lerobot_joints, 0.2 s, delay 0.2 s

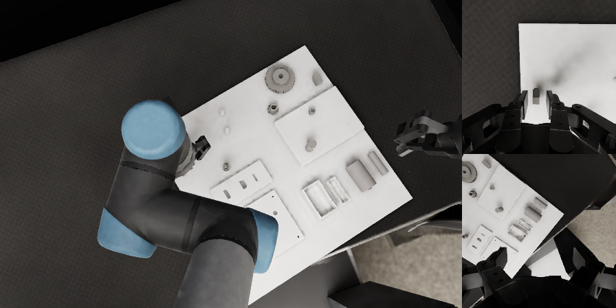R joints -203 -116 117 -89 -90 17, 328 -244 299, -2 1 -100, -64 -76 0, 85. L joints -214 -73 121 -138 -90 -47, 479 90 41, 0 -1 -100, 22 -97 1, 25. Camera 317 44 833, 19 -7 -98, -32 -95 0
{"right_j1.pos": -203.2, "right_j2.pos": -116.0, "right_j3.pos": 116.6, "right_j4.pos": -89.0, "right_j5.pos": -90.0, "right_j6.pos": 17.1, "right_grip.pos": 100, "left_j1.pos": -213.7, "left_j2.pos": -73.2, "left_j3.pos": 120.8, "left_j4.pos": -137.7, "left_j5.pos": -90.5, "left_j6.pos": -46.7, "left_grip.pos": 30}

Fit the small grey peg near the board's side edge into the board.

{"right_j1.pos": -203.2, "right_j2.pos": -116.0, "right_j3.pos": 116.6, "right_j4.pos": -89.0, "right_j5.pos": -90.0, "right_j6.pos": 17.1, "right_grip.pos": 100, "left_j1.pos": -213.7, "left_j2.pos": -73.1, "left_j3.pos": 120.9, "left_j4.pos": -137.8, "left_j5.pos": -90.5, "left_j6.pos": -46.7, "left_grip.pos": 29}
